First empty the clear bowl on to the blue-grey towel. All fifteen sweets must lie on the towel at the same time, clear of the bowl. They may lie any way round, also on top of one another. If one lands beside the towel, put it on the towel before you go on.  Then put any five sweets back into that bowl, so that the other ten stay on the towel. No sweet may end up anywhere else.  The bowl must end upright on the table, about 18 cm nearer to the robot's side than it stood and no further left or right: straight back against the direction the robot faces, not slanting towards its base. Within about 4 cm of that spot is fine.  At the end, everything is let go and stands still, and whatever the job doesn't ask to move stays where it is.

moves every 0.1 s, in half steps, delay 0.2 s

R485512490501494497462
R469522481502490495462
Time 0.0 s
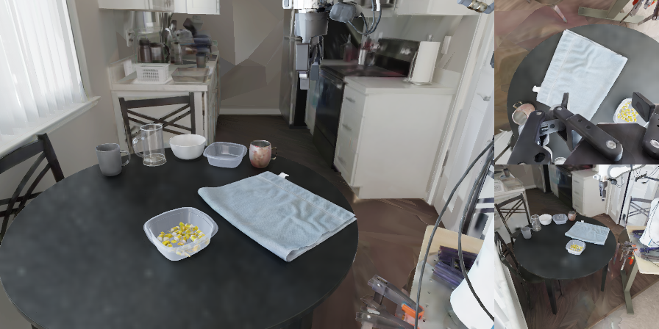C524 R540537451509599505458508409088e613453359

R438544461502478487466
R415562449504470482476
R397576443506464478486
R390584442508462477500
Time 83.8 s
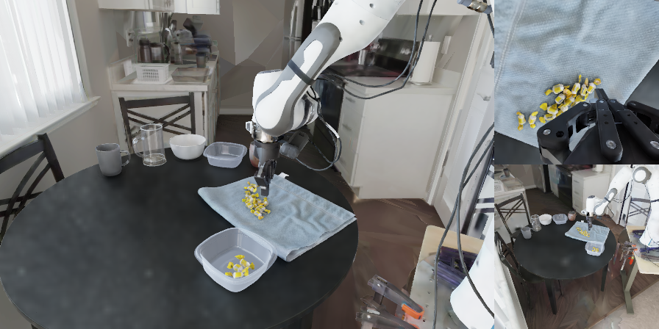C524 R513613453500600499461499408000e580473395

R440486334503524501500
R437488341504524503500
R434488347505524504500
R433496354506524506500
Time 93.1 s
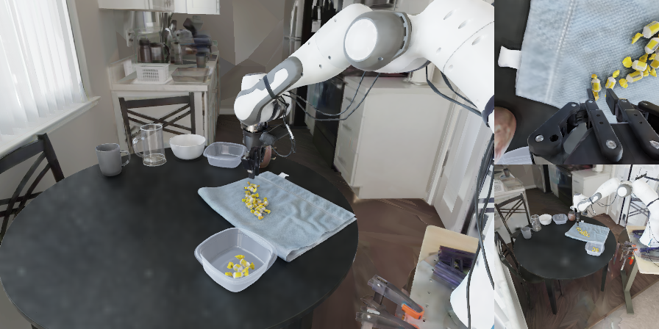C524 R510627505502600499450500414024e572509419

R503538498503496505500
R500534500503496505500
R500524500503496505500
R500514500
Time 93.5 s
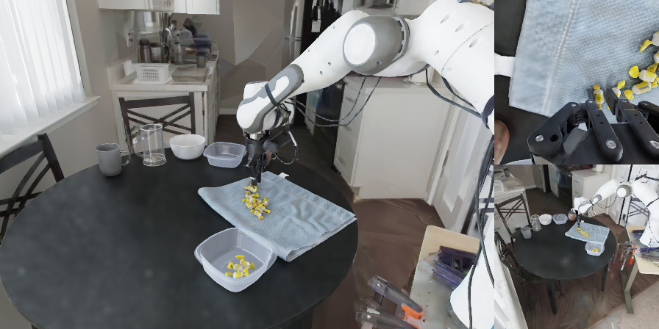C524 R511633504502600499450500413024e572510420

R499506503
hold
hold
hold
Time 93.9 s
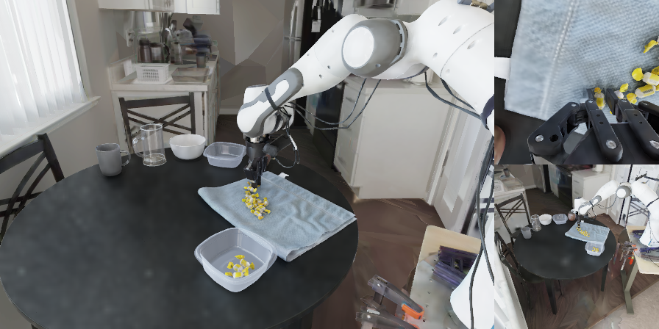C524 R511634504502600499451500413024e572512420

R503502496
R502500495
R502498495498500501476
R499496494498500501476
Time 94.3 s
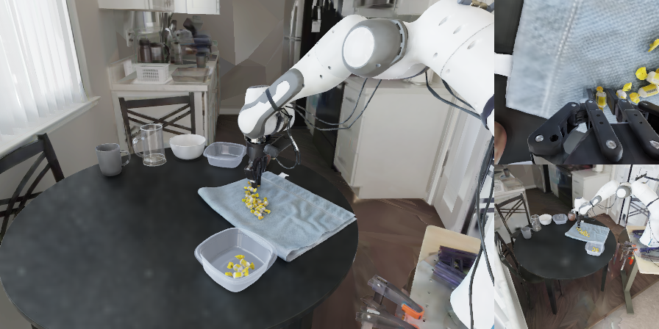C524 R511635505501600501452501412024e572512420

R497494495498500501480
R498494497498500501486
R501494497498500501486
R502494499500500500486
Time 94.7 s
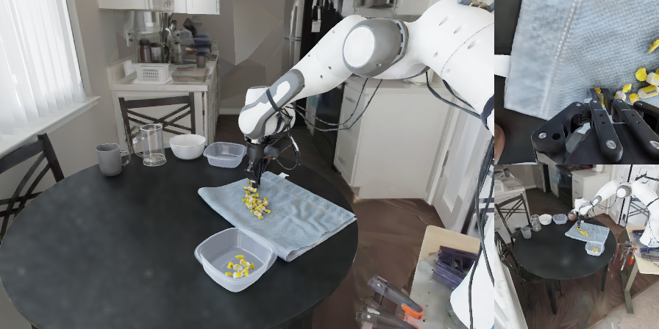C524 R511635505500600500452500412014e573511421

R503496498
R501496497
hold
hold
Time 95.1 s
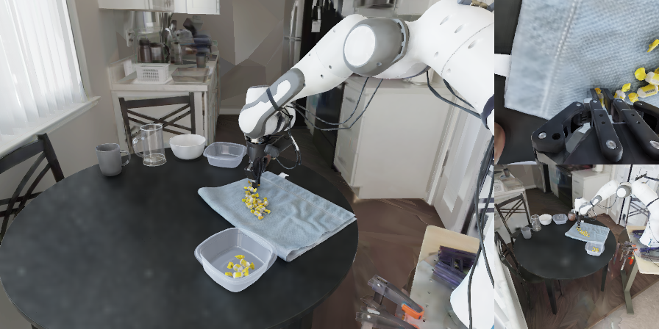C524 R511634505500600500452500412014e573511421

hold
hold
hold
hold
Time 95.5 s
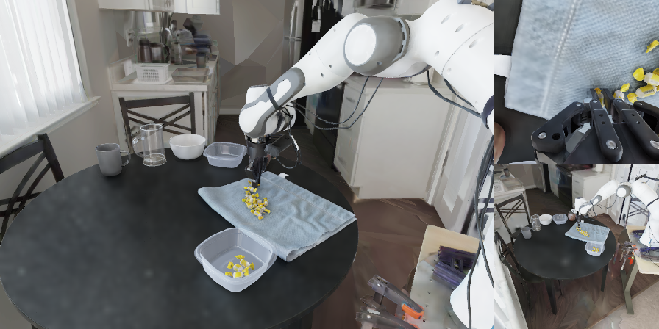C524 R511634504500600500452500412014e573510420

R499474498
R498448497
R496404480
R496368459
R491370409
R487386365495504496490
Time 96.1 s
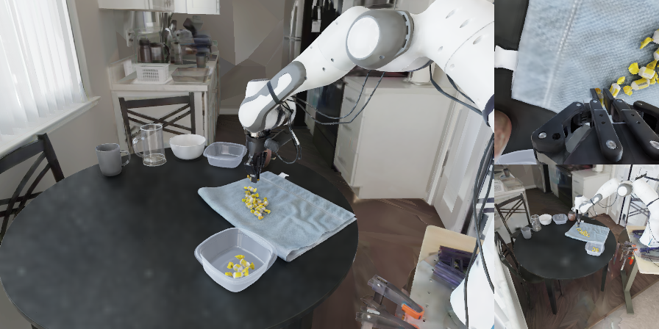C524 R509625505499600502453501412014e574503418

R484428326495506496490
R483464304495508496490
R481486300498508497490
R482496302500508500490
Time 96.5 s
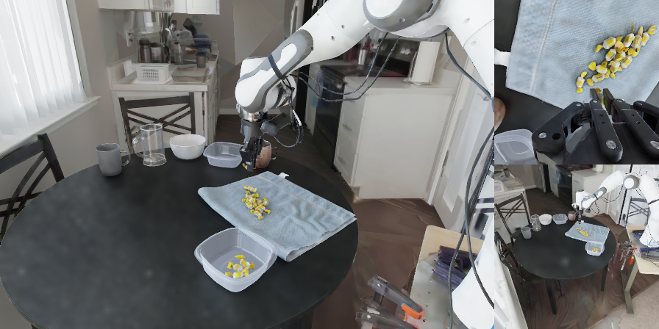C524 R504611481500600500454500411014e575486407

R481494309500508500490
R480490315503508501490
R478486320503510501490
R475484322503510501490
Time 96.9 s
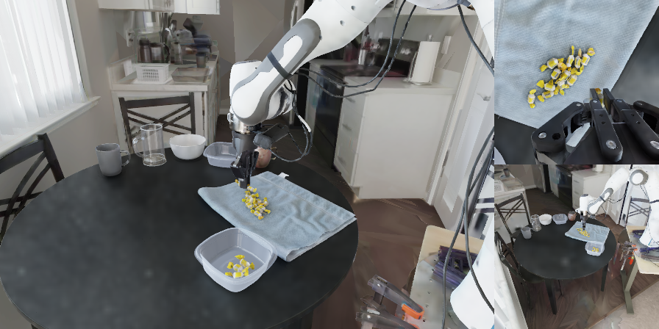C524 R500612454501600498453499412014e574477396

R474484325503508501490
R470484327504508503490
R469492332504508503490
R467498338504508503490
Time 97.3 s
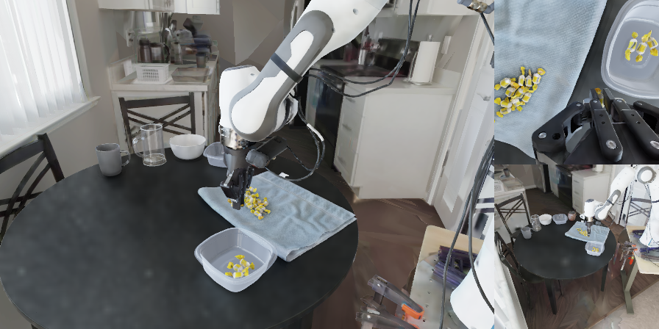C524 R495612425501600498452499412014e574471385

R471532370504508503490
R474564400505506502490
R479592445505506502490
R480610477503506501490
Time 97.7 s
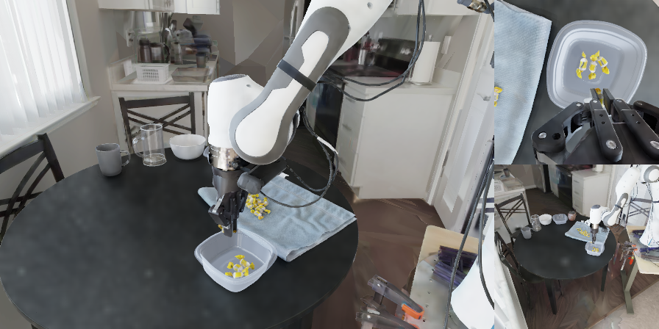C524 R492614401501600498451499413014e571469378

R478602501501506502490
R477588513501506502490e435560518
R471556518503506501490e452544508
R466530517
